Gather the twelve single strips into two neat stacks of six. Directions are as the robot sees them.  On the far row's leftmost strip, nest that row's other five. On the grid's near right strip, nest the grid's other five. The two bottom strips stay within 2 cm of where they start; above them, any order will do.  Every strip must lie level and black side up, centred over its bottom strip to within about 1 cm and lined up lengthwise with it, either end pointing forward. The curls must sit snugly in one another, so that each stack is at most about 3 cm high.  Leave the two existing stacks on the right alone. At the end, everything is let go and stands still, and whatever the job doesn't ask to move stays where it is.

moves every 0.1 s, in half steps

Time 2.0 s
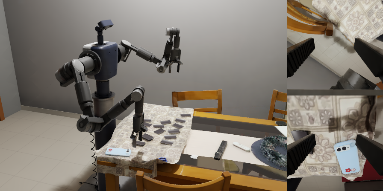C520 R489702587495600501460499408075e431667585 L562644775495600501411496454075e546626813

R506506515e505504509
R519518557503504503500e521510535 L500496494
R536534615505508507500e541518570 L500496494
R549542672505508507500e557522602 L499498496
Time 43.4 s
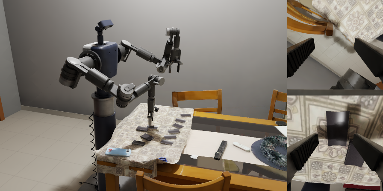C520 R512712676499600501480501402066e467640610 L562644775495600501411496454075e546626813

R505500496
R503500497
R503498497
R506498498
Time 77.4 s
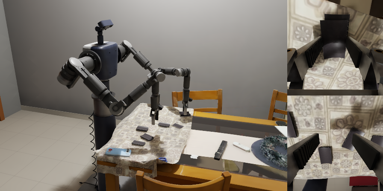C520 R518695646501600500463500407064e460654611 L581712725499600501500501400047e535644788

L518512497
L516510498499502498500
L512508498
L504510500
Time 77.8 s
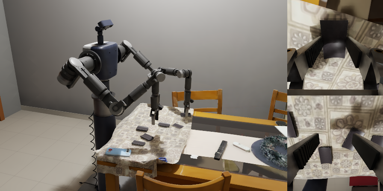C520 R518695646501600500463500407064e460654611 L584714724500600500499500400047e535642787

L500512500
L500510500500500500514e507492506
L500506500500500500505e509490507
L502498506502500499515
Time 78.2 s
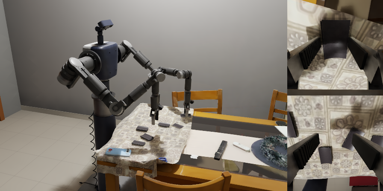C520 R518695646501600500463500407064e460654611 L584716723500600500499500400056e536641788

L501492502500500500510
L500472500500500500508
L500454500
L503468497
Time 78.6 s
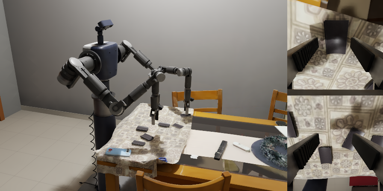C520 R518695646501600500463500407064e460654611 L584710724500600501499501400064e537639787

L504490499
hold
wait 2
L493502481499510498500e497500491
L470508432498534494500e485502465
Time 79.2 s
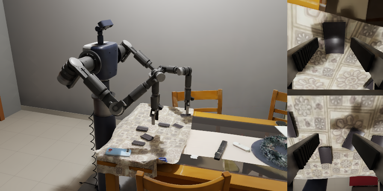C520 R518695646501600500463500407064e460654611 L583709720502600500492500400064e536639785

L442512372496562489500e473504438
L414510333492580484500e462504420
L400502328492584484500e457504420
L404498352493572486500e459500430
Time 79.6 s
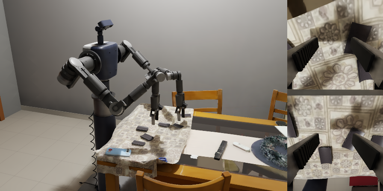C520 R518695646501600500463500407064e460654611 L570711692509599492445499416064e530639773

L432494404496546489500e472498453
L468498461498518494500e487500481
L493500492
hold
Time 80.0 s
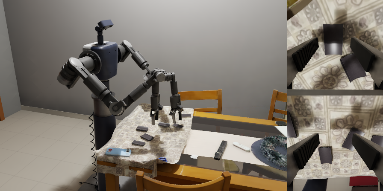C520 R518695646501600500463500407064e460654611 L561710680512598488429500429064e527639767

hold
hold
L500512500
L500524500
L501530502501498502500
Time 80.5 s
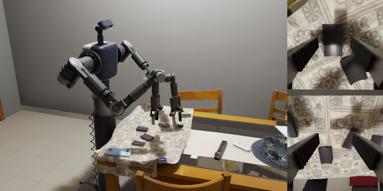C520 R518695646501600500463500407064e460654611 L561713680512598488430500429064e526640767

L501526504
L501524502
L500524500e485518495
L498516501e485518495
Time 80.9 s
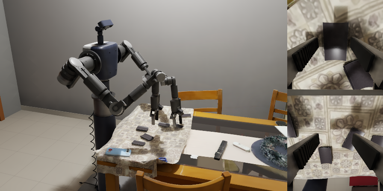C520 R518695646501600500463500407064e460654611 L562718680513598488430500429064e525642767

L493508498501500502492
L497504499500500500492
L500500500500500500487
L500498500500500500493
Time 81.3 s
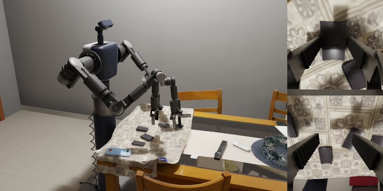C520 R518695646501600500463500407064e460654611 L561718680512599488430500429052e524643766

L500498500500500500490
L500498500500500500494
L501486502500500500495
L501476502
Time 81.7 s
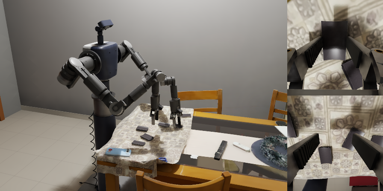C520 R518695646501600500463500407064e460654611 L561717680512599488430500429048e524643766

L508462510
L513450519500500500506
L511468513
L506490504
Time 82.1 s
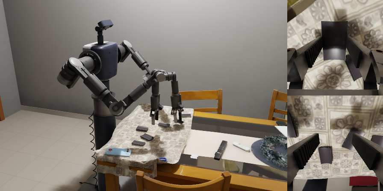C520 R518695646501600500463500407064e460654611 L563710683512599488430500429048e526641768

hold
hold
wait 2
L505498509500494500500e502504506
L518500532500478500500e504512518
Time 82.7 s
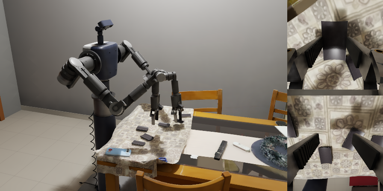C520 R518695646501600500463500407064e460654611 L563710683512599489431500428048e526641768

L535502560501460502500e507524531
L550502588501446502500e508530544
L556500603500438500500e509534552
L556502611500436500500e508534557
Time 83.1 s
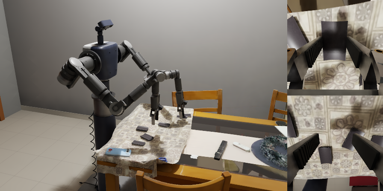C520 R518695646501600500463500407064e460654611 L574709703516599495469500405048e528647778

L551500607500440500500e506530551
L540498590499450498500e503526542
L523500556499470498500e502516527
L508502522500490500500e500506511
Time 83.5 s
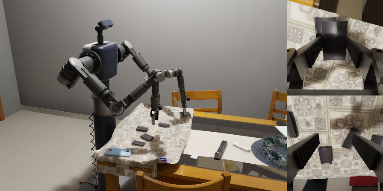C520 R518695646501600500463500407064e460654611 L581709718517598500499500400048e529652785

L502502506
hold
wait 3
L505504509
L511508517
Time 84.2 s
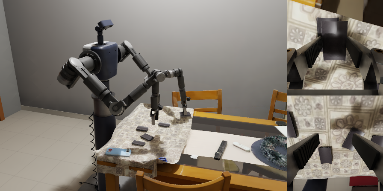C520 R518695646501600500463500407064e460654611 L581709719517599500499500400048e529652785

L514512520
L514512520
L513510519e512494521
L510508515e512492521
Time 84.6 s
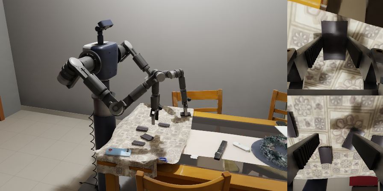C520 R518695646501600500463500407064e460654611 L583712723516599500499500400048e530653790

L509504514
L504506505
L502512499
L500510500502500499514
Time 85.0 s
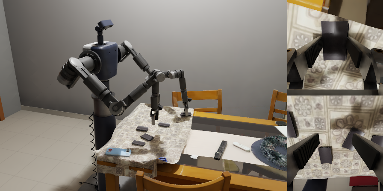C520 R518695646501600500463500407064e460654611 L585713724517599500499500400049e531652791

L498504501502500499505
L500498500500500500515
L500492500500500500510
L500472500500500500508e513482506
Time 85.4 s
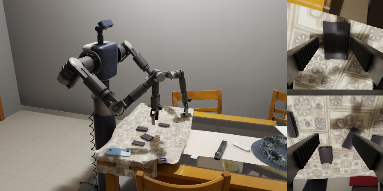C520 R518695646501600500463500407064e460654611 L584713724517599501499501400063e531652791

L500454500e518474504
L504466500
L504488499
hold
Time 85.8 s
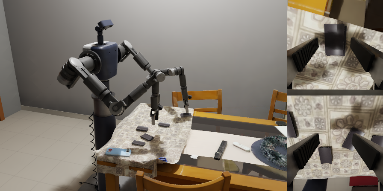C520 R518695646501600500463500407064e460654611 L585707724517598500499500400064e533648790

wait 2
L472506470499506503500e496498482
L403516400500522513500e483488438
L327520334501540521500e469472388
L283510314504548522500e455460367
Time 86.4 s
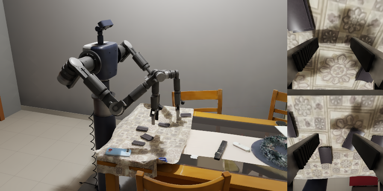C520 R518695646501600500463500407064e460654611 L560711702506600499481500402064e529646778

L297498345504542518500e450456378
L363490402503528509500e463468418
L442492460501512502500e483486466
L488498490
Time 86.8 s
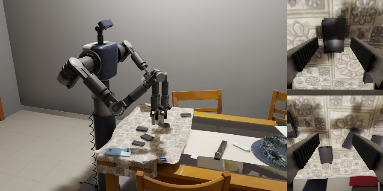C520 R518695646501600500463500407064e460654611 L536710684500600500464500407064e522640762

hold
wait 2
L501510502500500500505
L501524502500498500505
L499530503
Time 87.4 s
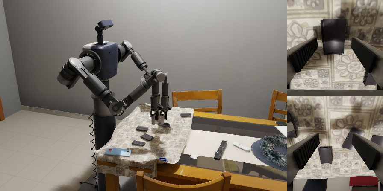C520 R518695646501600500463500407064e460654611 L536712684500600500464500407066e522641763

L499520503
L499520503e481522494
L500526500e479526495
L491528499
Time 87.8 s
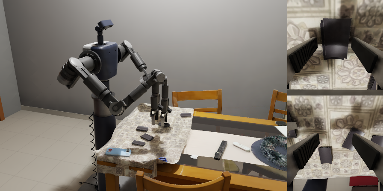C520 R518695646501600500463500407064e460654611 L537718685501600500465501406067e520645763

L496516501
L500506500501500502488
L500504500501500502488
L500500500500500500484
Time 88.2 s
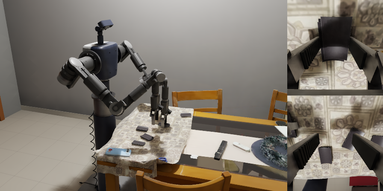C520 R518695646501600500463500407064e460654611 L537719685500600500465500406053e519646762

L497496499500500500494e490508495
L499494498500500500491e490508495
L497496497498500501493
L497488499500500500494
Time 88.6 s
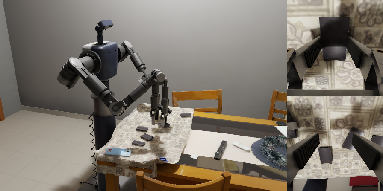C520 R518695646501600500463500407064e460654611 L537718685500600500465500406049e518646762

L500478500500500500494
L508458505500500500504
L518444515
L515464507
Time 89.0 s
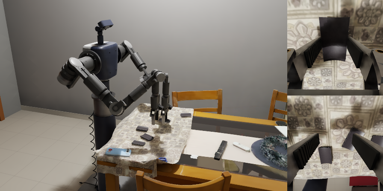C520 R518695646501600500463500407064e460654611 L538710686500600501465501406049e520644762

L509488501
hold
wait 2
L554504535500488500500e520500525
L670508618502460499500e562492579
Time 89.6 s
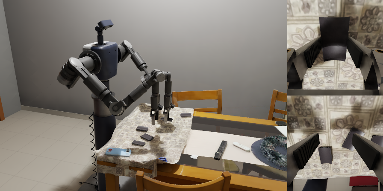C520 R518695646501600500463500407064e460654611 L547710692499600500472500404049e523643766

L751498692502440499500e587478624
L665492633502460499500e557482583
L599488589499474498500e533486554
L548492544497488499500e516494530
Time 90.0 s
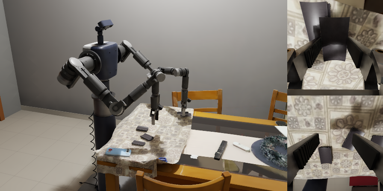C520 R518695646501600500463500407064e460654611 L578709717499600501498501400049e534640781

L524498523
hold
hold
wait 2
L505504509
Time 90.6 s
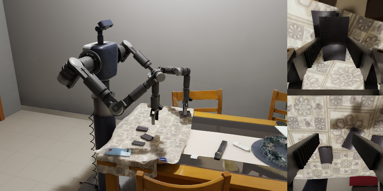C520 R518695646501600500463500407064e460654611 L580709719500600500500500400049e535640783

L513508517
L516512520
L515510518
L513508519
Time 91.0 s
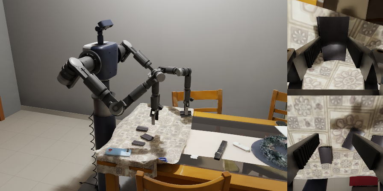C520 R518695646501600500463500407064e460654611 L583710722500600500499500400049e536640786

L511508517e510490515
L508506510e511490511
L507508508
L501512502
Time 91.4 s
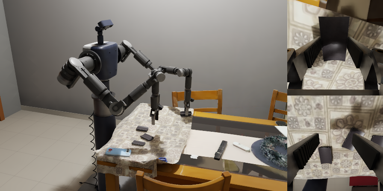C520 R518695646501600500463500407064e460654611 L584712723500600500499500400049e537640788

L499510503501500502514
L501504502
L500498500502500499514
L500492500500500500506
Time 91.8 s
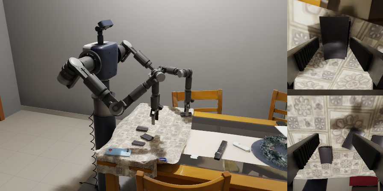C520 R518695646501600500463500407064e460654611 L584713724499600501499501400062e537639788

L499472498
L500454500
L502468499
L504490499
